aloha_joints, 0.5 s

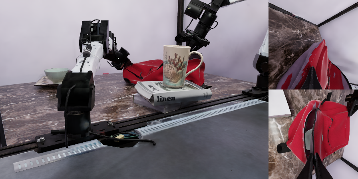R joints 47 76 62 -49 9 -50, 250 -197 156, 42 21 -88, 90 -2 43, 9. L joints -33 158 138 -7 37 -45, 536 -63 88, 27 -89 -37, -34 -45 83, 0. Camera -552 563 269, 83 -49 -25, -51 -86 -1
[-0.576, 2.764, 2.410, -0.130, 0.647, -0.789, 0.00, 0.818, 1.332, 1.083, -0.848, 0.157, -0.873, 0.10]

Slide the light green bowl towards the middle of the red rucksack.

[-0.571, 2.762, 2.398, -0.138, 0.636, -0.798, 0.00, 0.816, 1.331, 1.091, -0.884, 0.150, -0.865, 0.28]
